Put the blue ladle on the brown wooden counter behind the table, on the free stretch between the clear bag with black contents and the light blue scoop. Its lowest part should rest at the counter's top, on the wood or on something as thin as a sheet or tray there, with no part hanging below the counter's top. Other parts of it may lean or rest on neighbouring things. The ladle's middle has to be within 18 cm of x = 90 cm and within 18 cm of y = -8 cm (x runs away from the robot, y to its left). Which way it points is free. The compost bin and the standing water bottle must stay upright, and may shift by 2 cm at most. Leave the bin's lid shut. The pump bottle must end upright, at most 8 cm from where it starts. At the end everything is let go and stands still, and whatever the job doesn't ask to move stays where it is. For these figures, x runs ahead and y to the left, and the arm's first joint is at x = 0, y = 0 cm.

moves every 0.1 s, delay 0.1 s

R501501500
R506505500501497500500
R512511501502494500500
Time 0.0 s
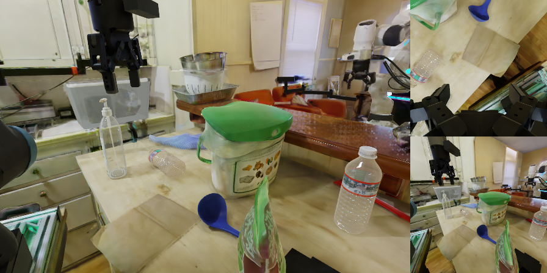C520 R454513367503600500480501402085

R520520501504490500500
R528529501506486500500
R535537500507482499500
R541544498509478498500
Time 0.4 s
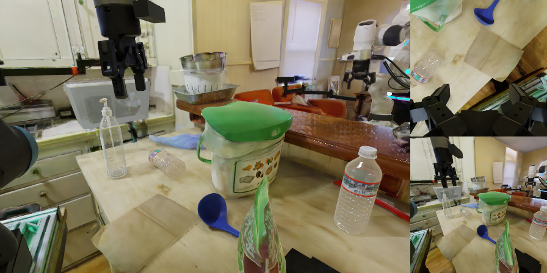C520 R459517367504600504489504401085

R544550497510475497500
R547555494510472496500
R547558492511470494500
R546561490511469493500
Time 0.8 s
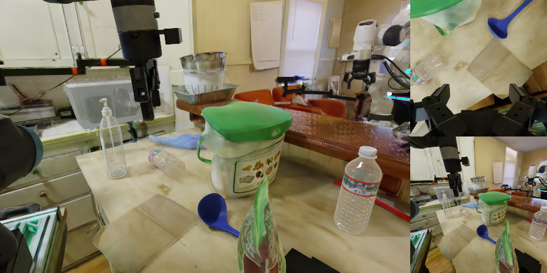C520 R471529367505599513511512401085

R544562488511469491500
R541561486511469489500
R537560485510470488500
R533557485509471487500
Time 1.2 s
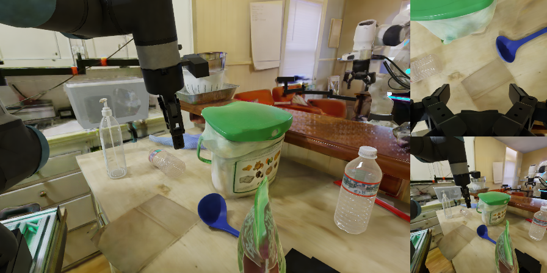C520 R482543364508597524537519409085

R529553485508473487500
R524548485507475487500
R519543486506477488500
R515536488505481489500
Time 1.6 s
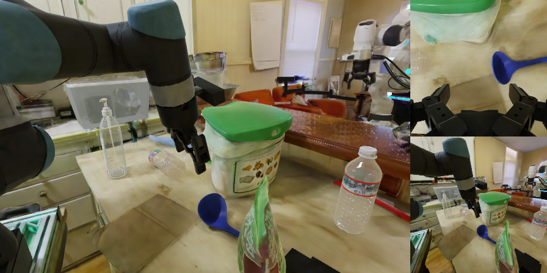C520 R489555361512594532558519421085

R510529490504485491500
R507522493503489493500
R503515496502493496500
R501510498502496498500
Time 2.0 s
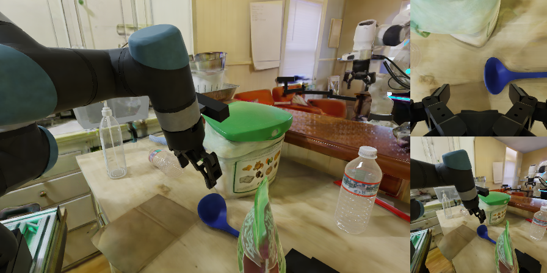C520 R492561358515592536569517429085

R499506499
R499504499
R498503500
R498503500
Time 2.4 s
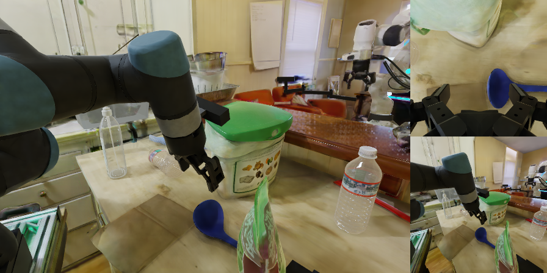C520 R492562358515591538570517431085

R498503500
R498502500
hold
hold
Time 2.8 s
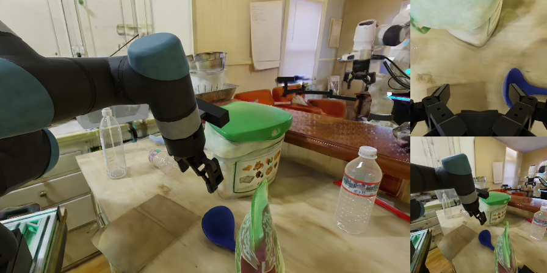C520 R492562358515591538570517431085

hold
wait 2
R503502496500501499460
R505506492500501499460
R507509488500502499460
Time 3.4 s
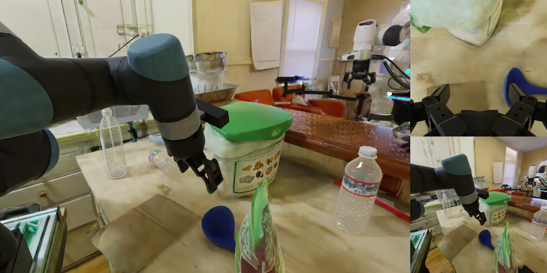C520 R492563358515591538570517431085

R508511486
R509513485500503499460
R509514484500503499468
R509514485500503499482
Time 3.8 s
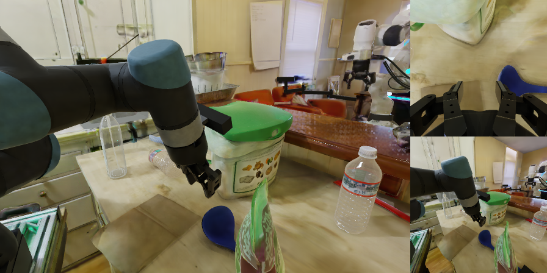C520 R494565354517591538569517429045

R509515485500503499485
R507512489500502499490
R507512490
R507512492
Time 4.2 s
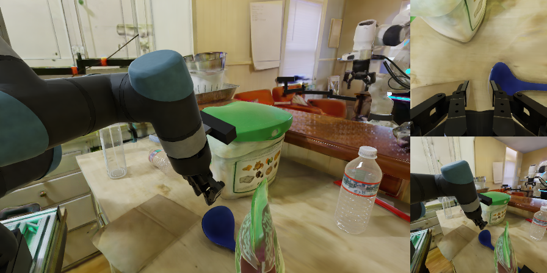C520 R496569351518591537567516428029

R506511493500501500500
R506512495
R505512497
R505512499
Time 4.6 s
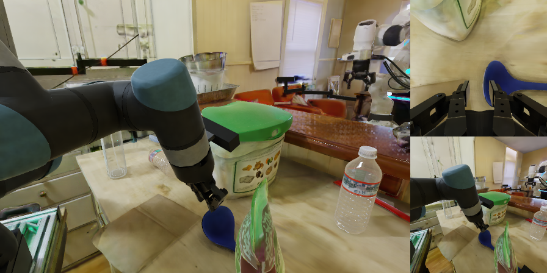C520 R497571350518591537567516427029

R504510499500501499500
R503510501
R503509502
R502508503
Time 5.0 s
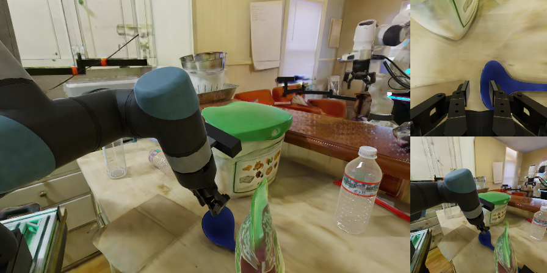C520 R498574349519591537566516427029

R502508503
R502507504
R502507504
R501506504
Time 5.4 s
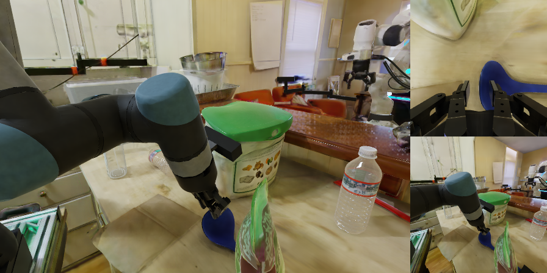C520 R498576350519591537566516427029

R501506504
R501505503
R501505503
R501504503
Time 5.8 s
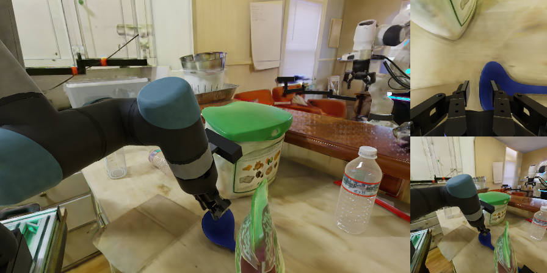C520 R499577350519591537566516427029

R501504503
R501504503
R501504503
R500504503
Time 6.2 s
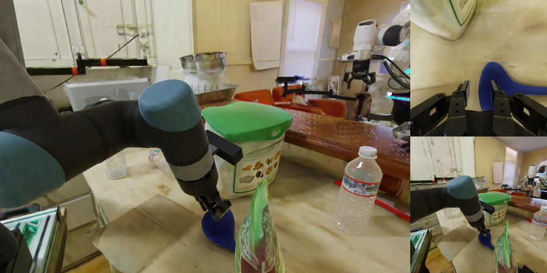C520 R499578351519591537566516427029

R500504503
R500504503
R501504503
R501504503
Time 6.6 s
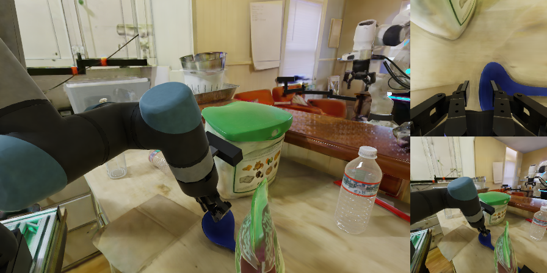C520 R499579351519591537566516427029

R501503503500500501470
R501502502500500500470
R500501502500500500470
hold
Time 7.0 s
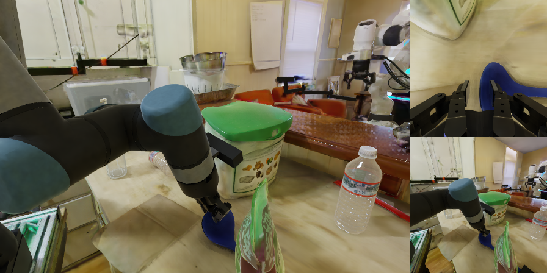C520 R499579351519591537566516427020

R501500501500500500479
R500500501500500500493
R500500501500500500494
R500500501500500500494
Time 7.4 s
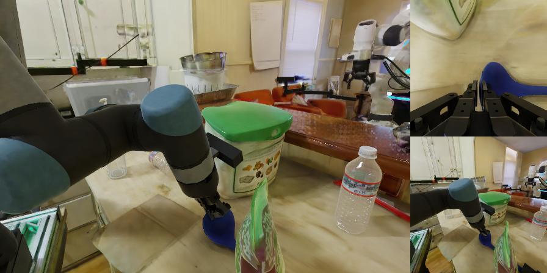C520 R499579352519591537566516427006

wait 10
R503497503
R506493507500499500494
R512485513
R517477517500498499494
R523463521
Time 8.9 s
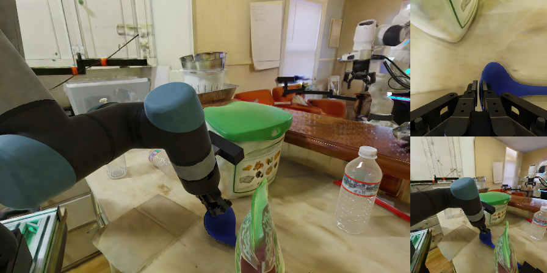C520 R500578354519591537566516427006

R527451523
R531436520
R533424517500501498494
R534415513500503498494
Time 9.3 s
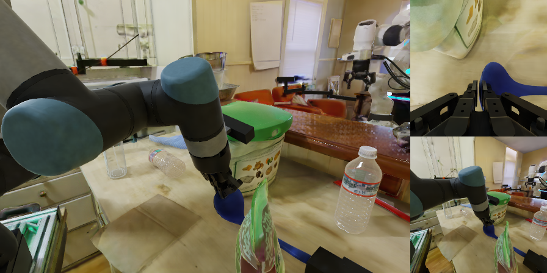C520 R507566359519591538567516428006

R526432509500503498494
R526429508500504498494
R526428514499504498494
R529422520499505498494
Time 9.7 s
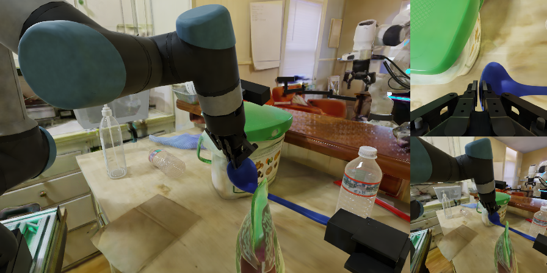C520 R514549361521590537565515426006

R530419532500505498494
R523436528500504498494
R522437536500504498494
R519440544500503498494
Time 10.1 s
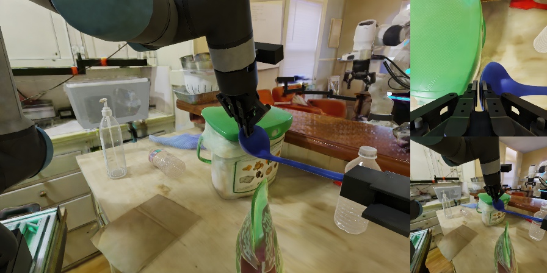C520 R520533368523590536563514423006

R519437554500503498494
R518435563501503499494
R514450551501503499494
R513449554501503499494
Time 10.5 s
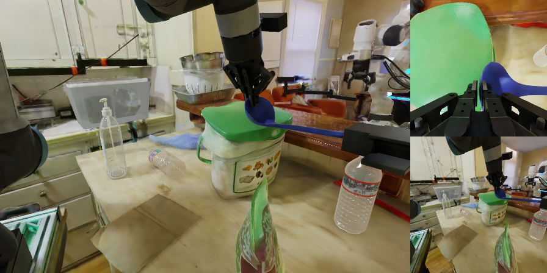C520 R525518380525590536561514422006

R512448556501503499494
R513443561501503499494
R513442563501503499494
R513442562501503499494
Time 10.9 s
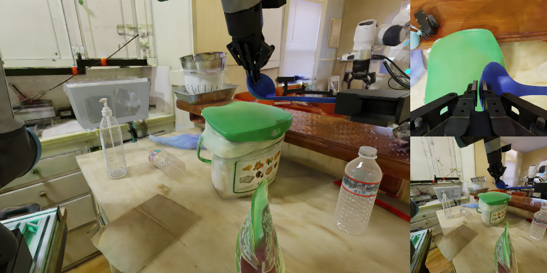C520 R528506394527589536559514421006

R510456547
R507470532
R504483518
R502491509
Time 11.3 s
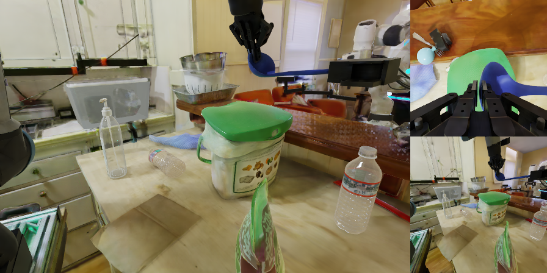C520 R530496404528589536558514420006

R501495504
R500497502
hold
hold
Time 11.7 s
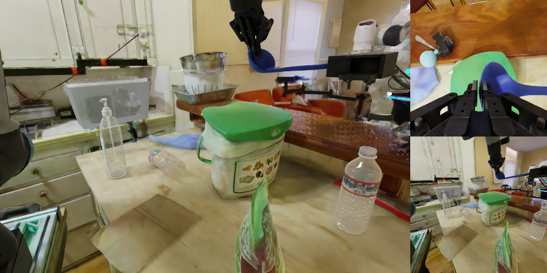C520 R530495406528589536557514419006

hold
R500501498
R500501499
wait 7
R505502504
R520509516500499501494
R541522535499498501494
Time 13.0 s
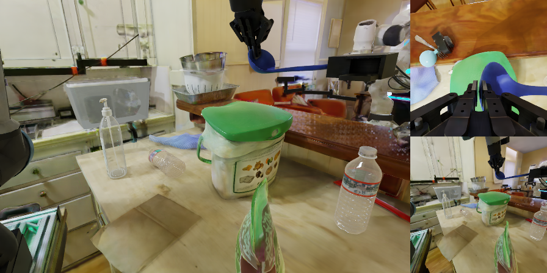C520 R531496406528589536558514419006

R562540557499496502494
R578559579499495503494
R564552568499496502494
R566567580499496503494
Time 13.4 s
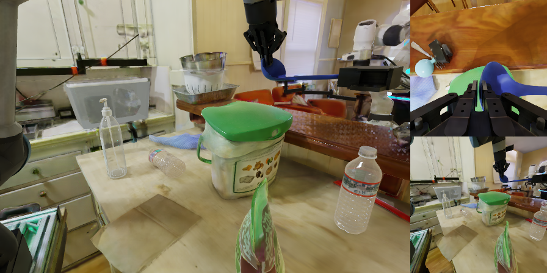C520 R545505419526590536560515421006

R562580588499495503494
R548567572499496502494
R544575576499496502494
R536573571500496502494
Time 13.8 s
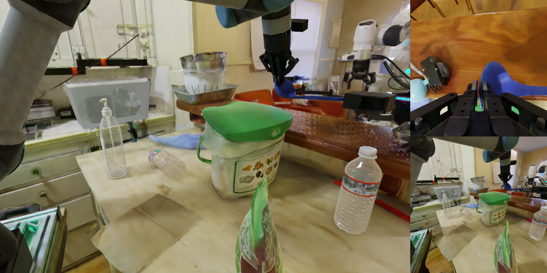C520 R559521437523590536562515423006

R527564560500497502494
R518547544
R510531529
R505518517
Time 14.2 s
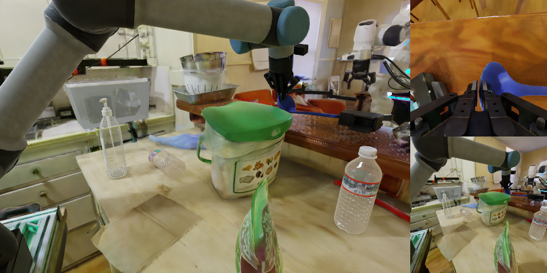C520 R565534450520591537564516425006

R502510510
R500506506
R500504504
R499502503
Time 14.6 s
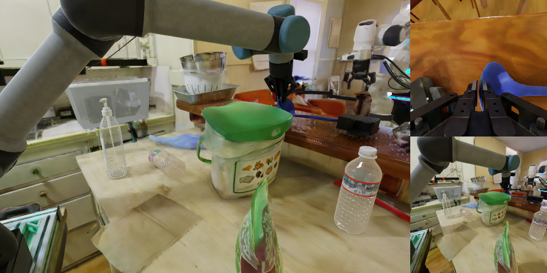C520 R566536452520591537564517425006

R499501502
hold
hold
hold
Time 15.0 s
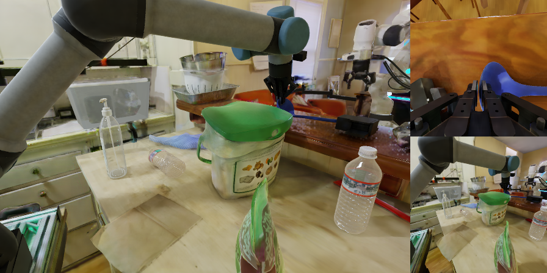C520 R565537452520591537564516425006

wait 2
R500500499
R500501499
R500502499
R500503499
R501504499
R501504499
R501505499
R500506499
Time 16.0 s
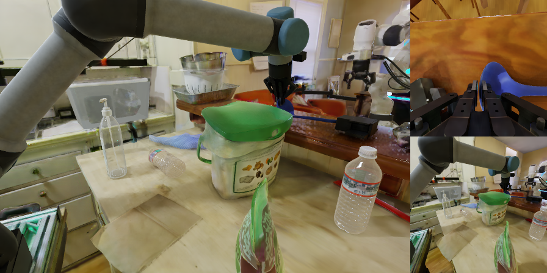C520 R565537452520591537564516425006

R500507499
R500507499
R500507499
R501507499
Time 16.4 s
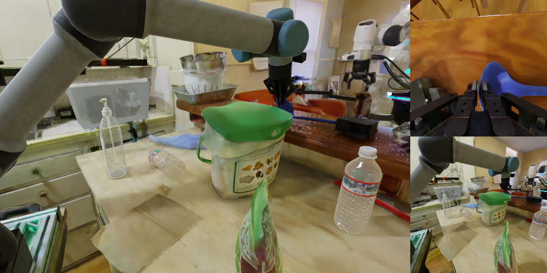C520 R565538452520591537564516425006

R501507499
R501507499
R501507499
R500507499
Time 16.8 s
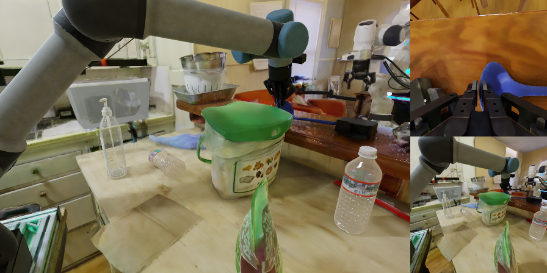C520 R565539452520591537564516425006

R500508499
R500508499
R500508499
R500508499
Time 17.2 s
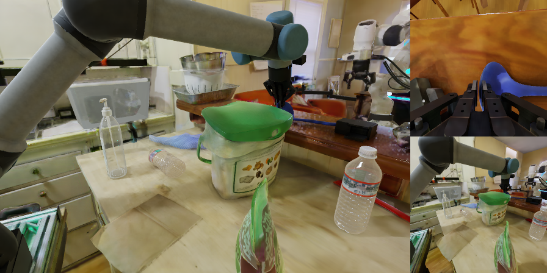C520 R565540452520591537564516425006

R500508499
R500508499
R500508499499500500494
R501508499
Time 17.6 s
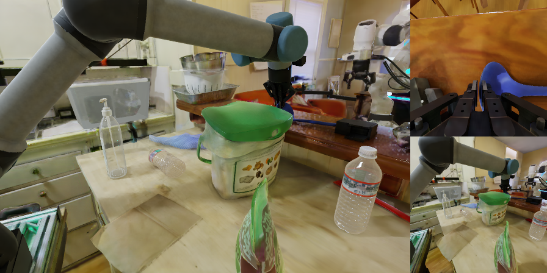C520 R565541452521591537564516425006

R500500500500500500494
hold
R499499500
hold
R499499500500500500524
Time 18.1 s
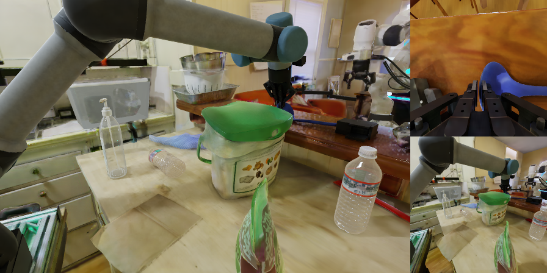C520 R566541452521591537564516425006

R499499500500500500524
R499499500500500500524
R499499500500500500524
R500499500500500500518
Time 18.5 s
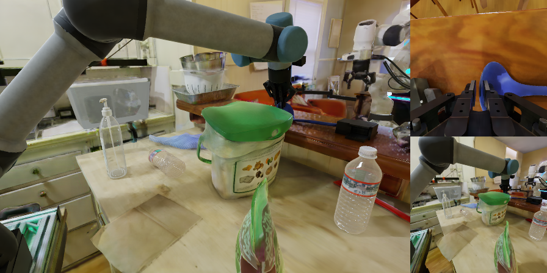C520 R566541452521591537564516425026

hold
hold
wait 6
R497488496
R494477491
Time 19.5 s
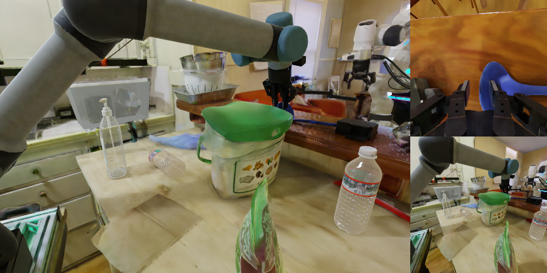C520 R566540452521591537564516425029

R490455484500500500540
R487437478500500500540
R489446480500500500540
R493460485500500500540
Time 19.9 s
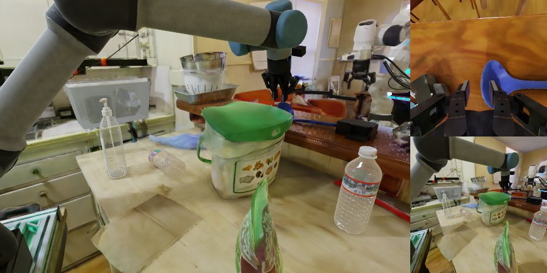C520 R563529449521591537564516425038

R496476490500500500540
R499489494500500500532
R500495496500500500518
R501498497500500500515
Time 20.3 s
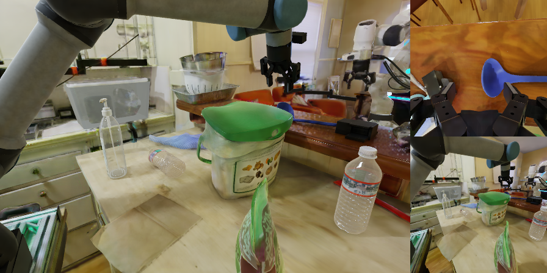C520 R562524447521591537564516425075

R501500497500500500510
R501500498
hold
hold
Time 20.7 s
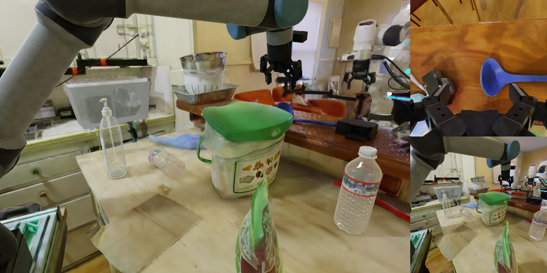C520 R562523446521591537564516425084

hold
hold
hold
hold
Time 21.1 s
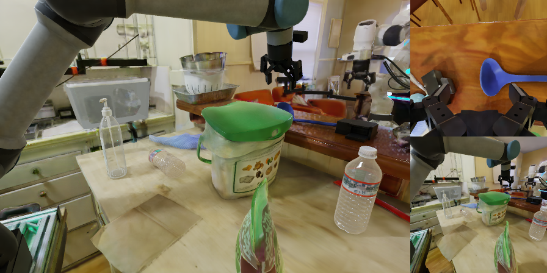C520 R562523446521591537564516425084

hold
hold
hold
hold
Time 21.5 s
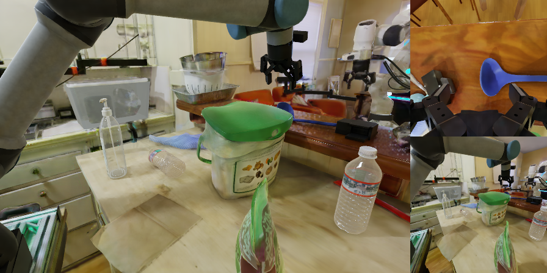C520 R562523446521591537564516425084

hold
hold
hold
hold
